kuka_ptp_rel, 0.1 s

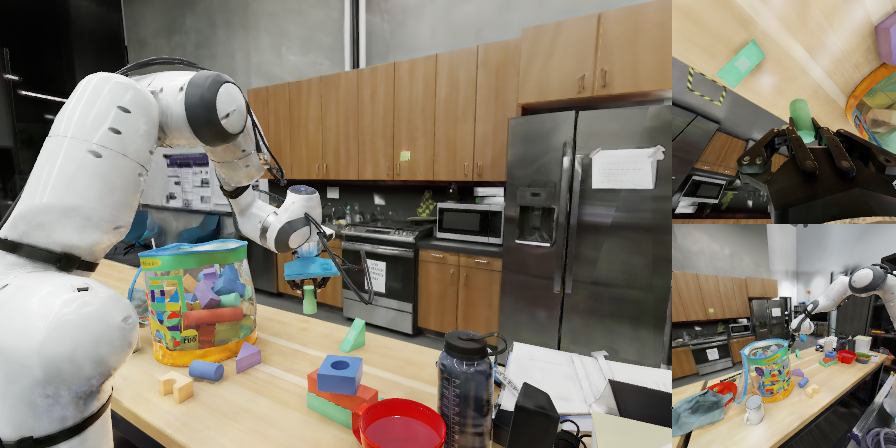R joints 0 25 9 -113 19 160 -44, 693 122 139, 35 22 -91, -57 82 -2, 32. Camera -173 -478 490, 86 50 -14, 50 -87 -3

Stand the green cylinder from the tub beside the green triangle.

PTP_REL {A1 -0.13, A2 0.66, A3 0.13, A4 -0.04, A5 0.06, A6 0.70, A7 -0.01}
GRIP(0.0)
